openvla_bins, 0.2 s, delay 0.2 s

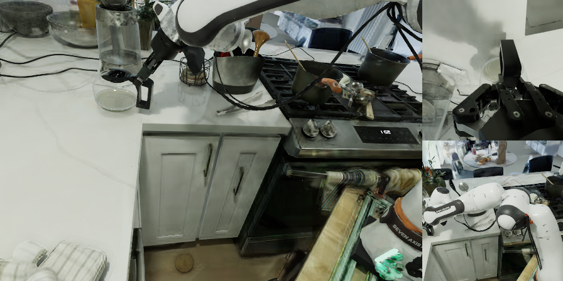R -206 -174 693, -66 56 50, -8 61 -79, 28. Camera 445, 15 -76 -63

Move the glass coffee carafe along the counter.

125 130 128 128 128 128 0
